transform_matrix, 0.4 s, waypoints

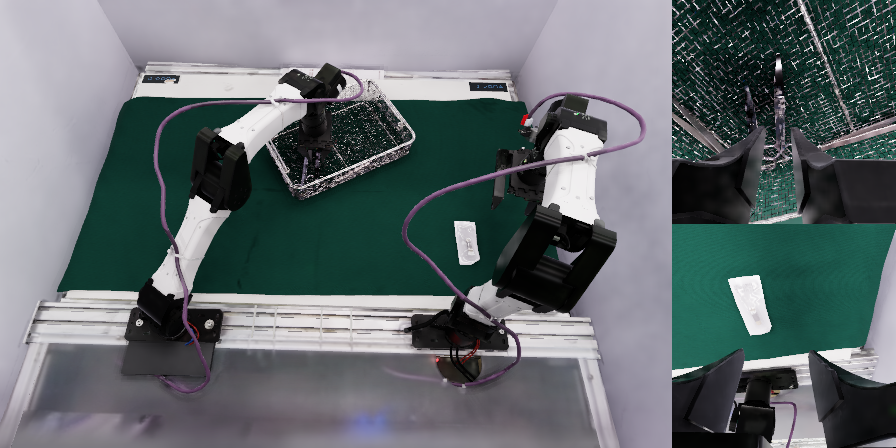R 236 -405 147, 18 -2 -98, -17 -99 -1, 64. L 433 19 43, 25 -2 -97, -2 -100 1, 27. Camera -185 -47 869, 45 1 -89, 3 -100 0
right matrix: 0.968 -0.170 0.184 0.236 -0.168 -0.985 -0.023 -0.405 0.185 -0.008 -0.983 0.147; gripper: 0.064
left matrix: 0.968 -0.024 0.249 0.433 -0.019 -1.000 -0.019 0.019 0.249 0.014 -0.968 0.043; gripper: 0.027

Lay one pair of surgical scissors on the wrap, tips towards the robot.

right matrix: 0.968 -0.170 0.183 0.236 -0.168 -0.985 -0.023 -0.404 0.184 -0.009 -0.983 0.147
left matrix: 0.974 -0.023 0.224 0.435 -0.023 -1.000 -0.003 0.019 0.224 -0.002 -0.975 0.019; gripper: 0.026
